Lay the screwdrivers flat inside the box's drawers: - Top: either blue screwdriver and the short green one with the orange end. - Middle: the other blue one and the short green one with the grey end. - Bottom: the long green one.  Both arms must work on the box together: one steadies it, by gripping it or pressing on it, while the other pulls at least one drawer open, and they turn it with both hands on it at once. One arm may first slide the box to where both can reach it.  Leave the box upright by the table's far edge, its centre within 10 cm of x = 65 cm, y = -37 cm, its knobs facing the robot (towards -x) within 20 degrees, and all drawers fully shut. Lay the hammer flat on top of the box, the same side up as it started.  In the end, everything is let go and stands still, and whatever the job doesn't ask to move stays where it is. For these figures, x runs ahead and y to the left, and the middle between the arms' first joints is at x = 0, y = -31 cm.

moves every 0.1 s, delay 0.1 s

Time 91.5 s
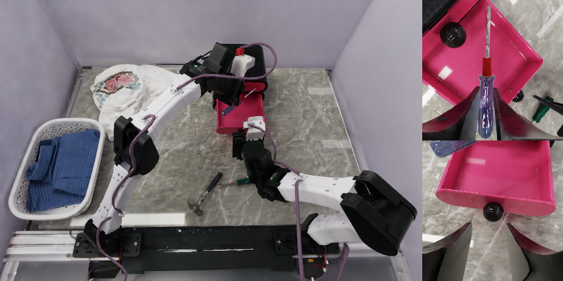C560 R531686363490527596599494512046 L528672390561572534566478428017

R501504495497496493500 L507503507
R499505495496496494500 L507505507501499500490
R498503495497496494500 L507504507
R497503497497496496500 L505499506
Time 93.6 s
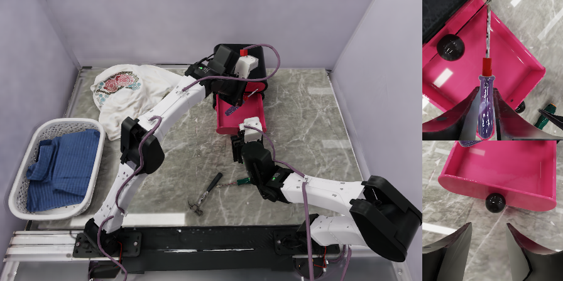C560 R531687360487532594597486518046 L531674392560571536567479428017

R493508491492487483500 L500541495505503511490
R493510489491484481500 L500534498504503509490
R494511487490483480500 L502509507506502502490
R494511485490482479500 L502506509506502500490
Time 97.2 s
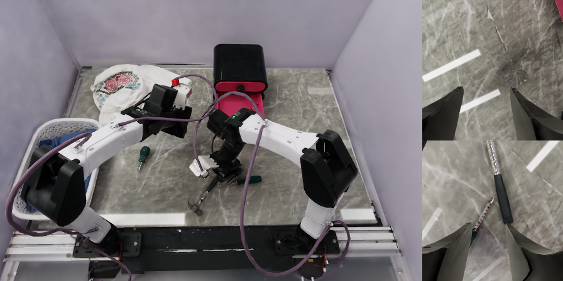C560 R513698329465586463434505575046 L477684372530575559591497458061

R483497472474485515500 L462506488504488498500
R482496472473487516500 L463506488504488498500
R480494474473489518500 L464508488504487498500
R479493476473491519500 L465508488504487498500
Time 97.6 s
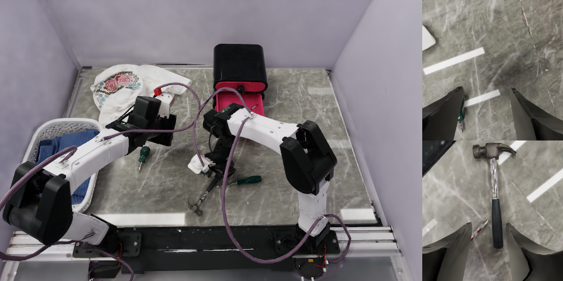C560 R507700327461573443422507562046 L464689367523574563595499468061

R486492478478495514500 L477504493504490498500
R493490480483498509500 L479504493503491498500
R499489481487500504500 L481503495503492498500
R501489484489501501500 L478506492502492499500
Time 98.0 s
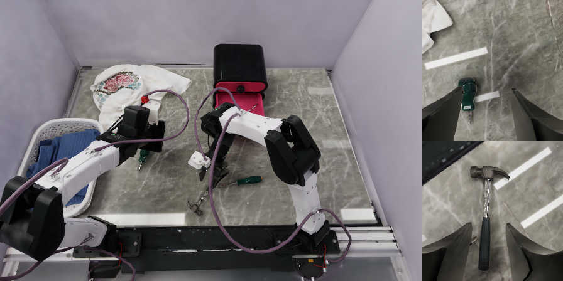C560 R502700325457559432417503555046 L456692364517573566597499475061

R502491485490501500500 L484503494502493499500
R503492486490501499500 L488501496503494499500
R503494488491501498500 L490501496503495499500
R503496490493501498500 L489503495502494499500
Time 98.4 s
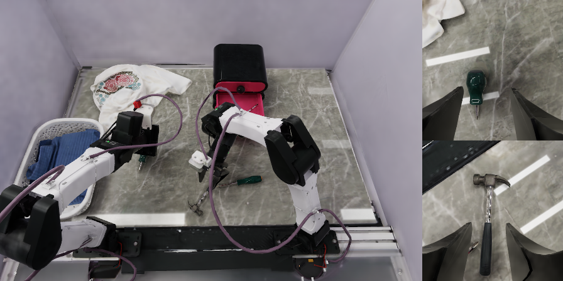C560 R502699323456555429417504555046 L451694361514573567598500480061

R502499494495501498500 L489503496501494499500
R501500497 L490501497501495498500
R501502499 L491502497501495498500
R501502500 L491502496502495498500
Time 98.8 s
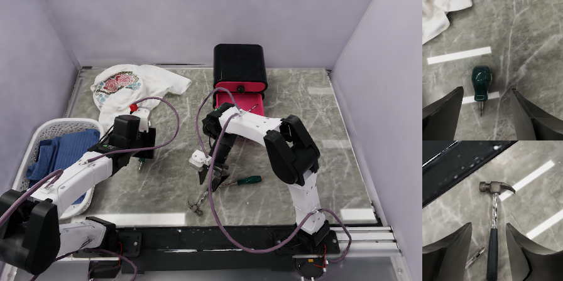C560 R502697321456552427417508556046 L448696360511573568599501483061

L493502496502496498500
L495500498501496498500
L496498500501497498500
L498498501501497498500
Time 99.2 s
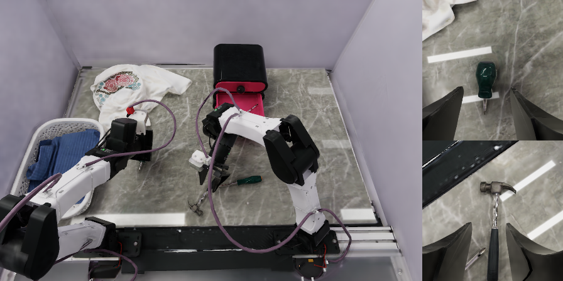C560 R502698321456552427417508556046 L446696358510572568599500485061

L499498501501497498500
L499498501
L499498501
L499498500
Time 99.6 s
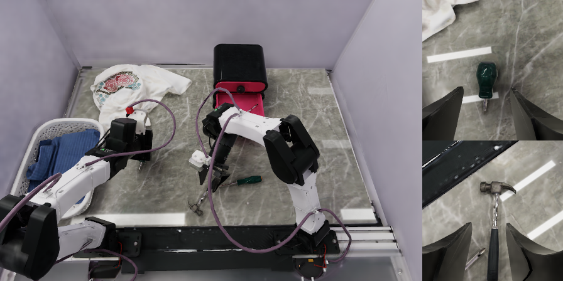C560 R502698321456552427417508556046 L446696359510572569599500485061

hold
hold
hold
hold
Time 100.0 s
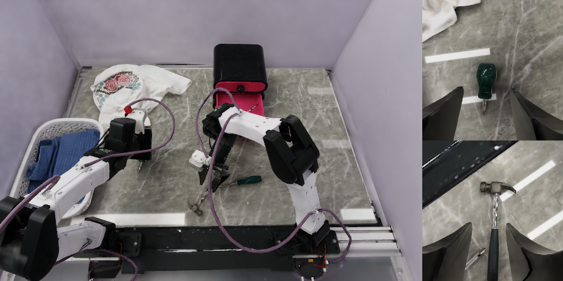C560 R502698321456552427417508556046 L446696359510571570599499487061

hold
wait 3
R498509496500501499500 L500510504500503501500
R494518492500502499500 L501520508500505501500
R491526488500503500500 L501529511500508501500
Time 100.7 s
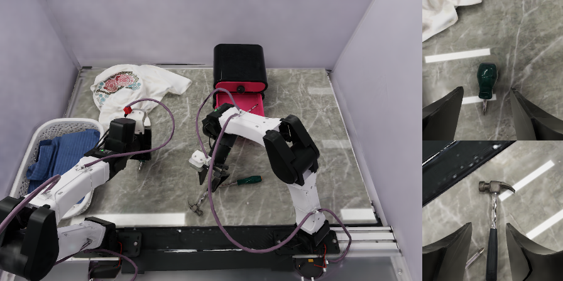C560 R502699321455552427418508556046 L445696359509571570599499488061

R486528487501504501500 L503534512500510501500
R485522490501503502500 L506524511501510500500
R486514495501502503500 L508514511503508499500
R487508500501502504500 L509507510504507499500
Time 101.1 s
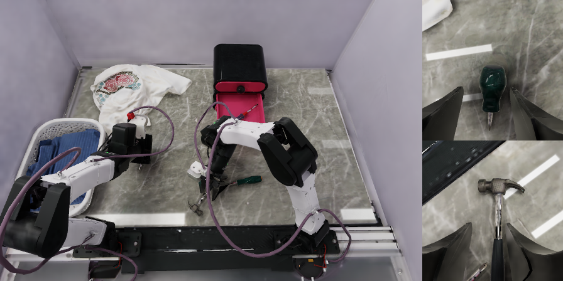C560 R502708317456554428419510558046 L444707360510573567599500485061

R490508498499502503500 L507507508503506499500
R493510495498501502500 L506511505501505499500
R493511494497501502500 L505513503500504500500
R494509493497501502500 L505510502500504500500
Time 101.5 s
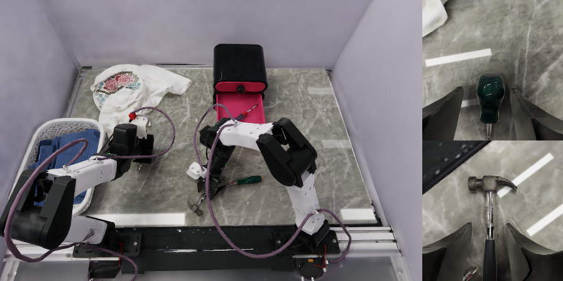C560 R500710318454555430420507559046 L445709363512571569599500483061

R494506493497501502500 L505506502500504500500
R495504494498500501488 L505502502500504500492
R496504495498500500488 L505502501500504500492
R497504494498499500479 L504503500500504500486
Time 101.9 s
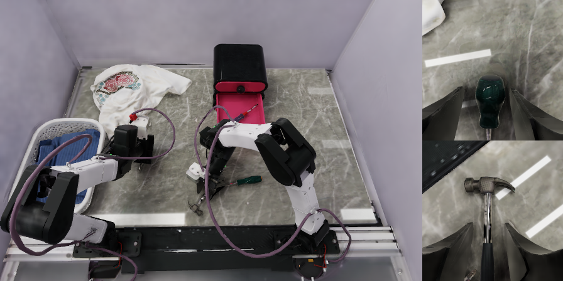C560 R499711318452553430420506560039 L445710363512571569599500483057

R498505494498499499487 L504503500499504500492
R499504495498499499469 L504503499499504500460
R500504496499500499477 L503502499499503500460
R501504498499500499487 L502501500500502500463
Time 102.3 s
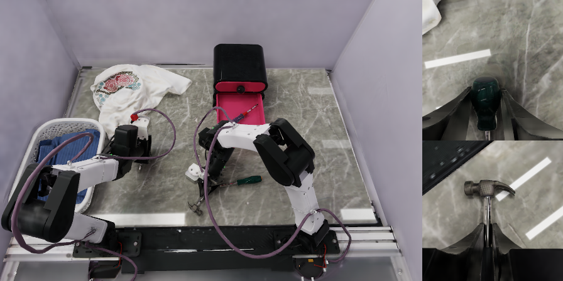C560 R498711317452552430420507560011 L446711363514571569598500480036

R501504499500500499491 L501500500500501500465
R504491504500499499491 L500487496500500500465
R507479508500499499491 L499474492499500500465
R509467515501501499491 L500462495
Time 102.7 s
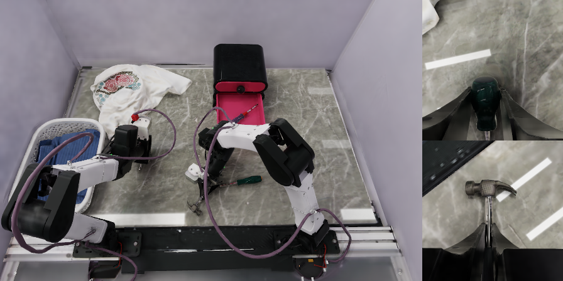C560 R499711317453552429420508560010 L446711362515572568598500479035

R509456523502502500491 L502450503
R506450531505505501491 L507452516501499501490
R505447536507507501491 L509460520499500502490
R505447536509508500491 L511470523498499504490
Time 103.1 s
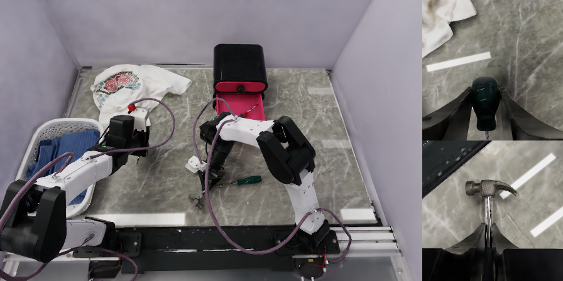C560 R500706322453554430422510561010 L447697365516569570598500479035

R505445537509510499491 L512476526497499505490
R506442537510512499491 L513478528498498506490
R507442538510513499491 L512475529499498506490
R510442537511515498491 L513473530500497505490
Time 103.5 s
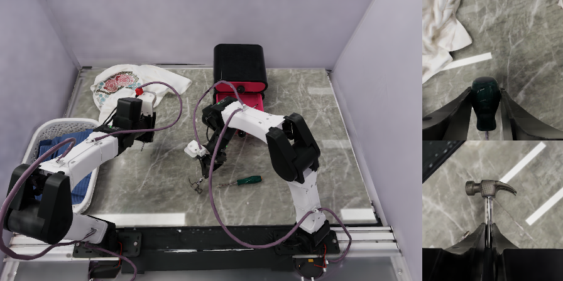C560 R500698332449560438427508568010 L452691374515571569597502476035

R511442537511515498491 L513472531500497505490
R512442536511516498491 L515474531500497506490
R513442537511517499491 L516476530500497506490
R514443537511518499491 L509483518500497505490
